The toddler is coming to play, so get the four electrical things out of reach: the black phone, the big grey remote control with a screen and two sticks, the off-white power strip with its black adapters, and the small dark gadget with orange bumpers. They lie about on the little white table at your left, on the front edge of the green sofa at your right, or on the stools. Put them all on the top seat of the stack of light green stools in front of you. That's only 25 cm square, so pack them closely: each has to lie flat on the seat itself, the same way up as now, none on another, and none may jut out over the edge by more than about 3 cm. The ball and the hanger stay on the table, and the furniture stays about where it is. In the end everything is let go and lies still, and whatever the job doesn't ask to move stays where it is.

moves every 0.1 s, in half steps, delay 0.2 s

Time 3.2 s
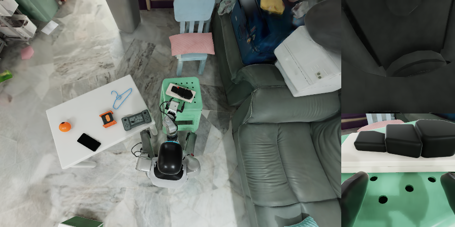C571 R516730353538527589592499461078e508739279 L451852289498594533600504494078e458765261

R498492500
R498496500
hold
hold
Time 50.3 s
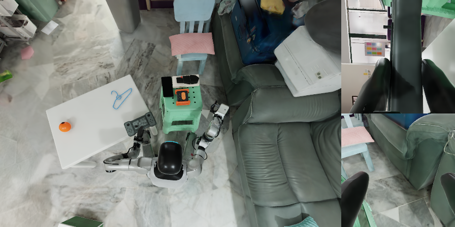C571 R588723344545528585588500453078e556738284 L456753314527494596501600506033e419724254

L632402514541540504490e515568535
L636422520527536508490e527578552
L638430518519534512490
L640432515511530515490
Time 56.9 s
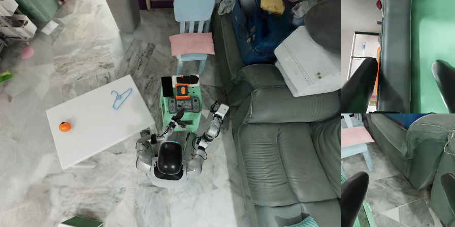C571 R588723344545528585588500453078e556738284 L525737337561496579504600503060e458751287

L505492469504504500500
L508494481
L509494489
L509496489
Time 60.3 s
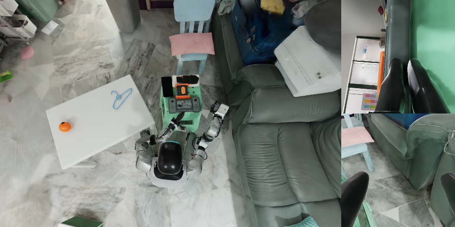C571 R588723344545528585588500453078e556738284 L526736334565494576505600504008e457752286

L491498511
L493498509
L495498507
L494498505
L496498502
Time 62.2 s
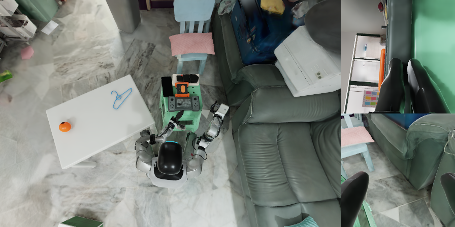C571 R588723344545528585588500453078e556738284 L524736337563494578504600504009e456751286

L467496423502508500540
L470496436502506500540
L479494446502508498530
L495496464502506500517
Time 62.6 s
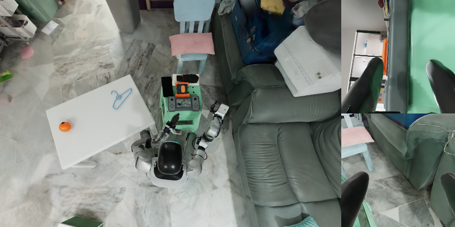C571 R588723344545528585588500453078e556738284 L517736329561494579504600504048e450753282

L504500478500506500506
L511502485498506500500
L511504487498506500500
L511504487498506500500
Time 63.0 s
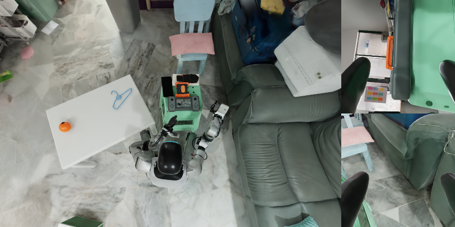C571 R588723344545528585588500453078e556738284 L513735324561493579505600505077e446753279

L511504487500506500500
L509504489
L505504493
L504502496
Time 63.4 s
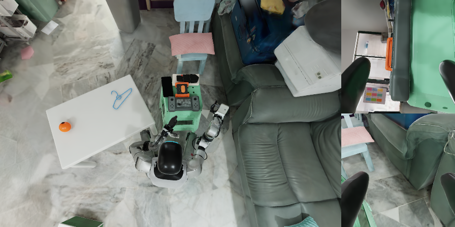C571 R588723344545528585588500453078e556738284 L513735323562493578506600504077e446753279

hold
hold
hold
hold
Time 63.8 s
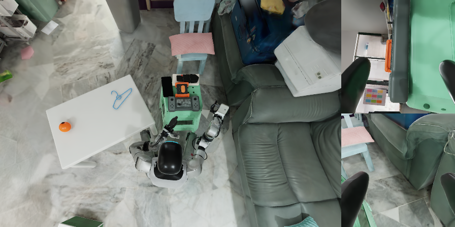C571 R588723344545528585588500453078e556738284 L514735323563493578505600504077e446753279

hold
hold
hold
hold
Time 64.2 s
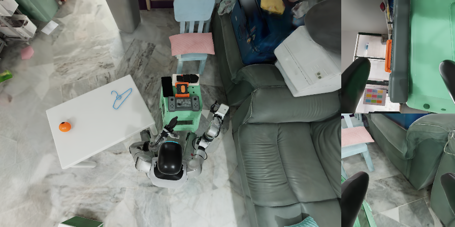C571 R588723344545528585588500453078e556738284 L514735323563493577506600504077e446753278

hold
hold
hold
hold
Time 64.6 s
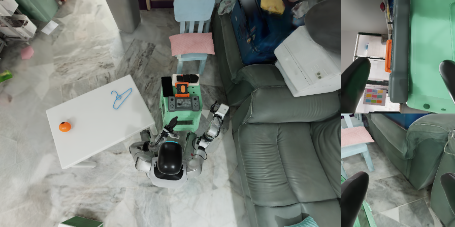C571 R588723344545528585588500453078e556738284 L514735323563493577506600504077e446753278

hold
hold
hold
hold
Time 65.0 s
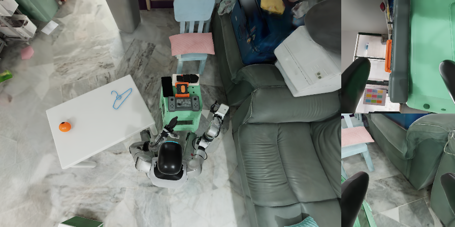C571 R588723344545528585588500453078e556738284 L514735323563493577506600504077e446753278

done
